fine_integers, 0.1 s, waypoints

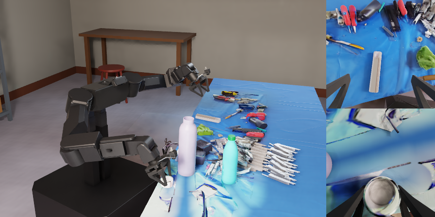R 730 -315 24, 54 13 -83, 23 -97 0, 49. L 507 396 174, 64 9 -76, 14 -99 0, 99. Base. Camera 1444 -1367 798, -54 77 -34, 82 57 0
73020,-31501,2435,-29249,-3484,-8815,4939,50681,39637,17397,-29037,-1992,-10607,9898,0,0,0

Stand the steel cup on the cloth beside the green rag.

69250,-30077,7677,-29093,-3366,-9219,3872,50635,39550,17495,-29067,-1854,-10723,9898,-37,-8,9
